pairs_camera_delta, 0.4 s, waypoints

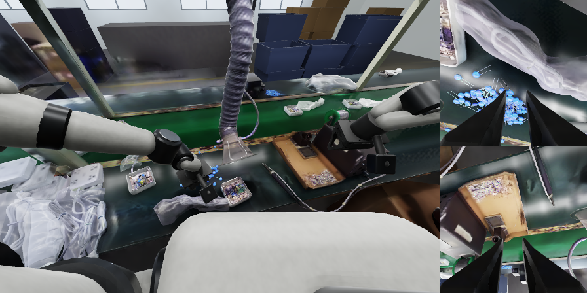R 353 1 422, 0 45 89, -100 -2 1, 26. L -83 145 509, -1 69 72, -83 40 -40, 26. Base. Camera 529, 1 -69 -72

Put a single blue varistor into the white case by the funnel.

R: rotation rx=+0.0 ry=+0.0 rz=+0.1 grip=-1 | L: position x=-78 y=-17 z=+32 rotation rx=+1.0 ry=-19.6 rz=-20.1 grip=+1 | base forward=+0 left=+0 turn_left=+0.0
